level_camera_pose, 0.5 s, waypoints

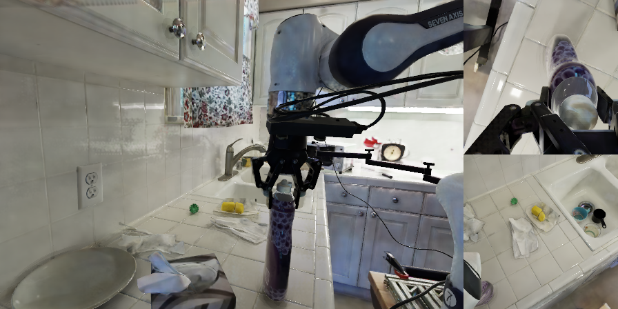R 108 170 461, 0 100 0, -100 0 -6, 46. Camera 575, 1 16 99, 100 -3 0
R527542365500600500400500494046

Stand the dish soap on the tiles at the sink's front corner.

R528536365500600500400500493006
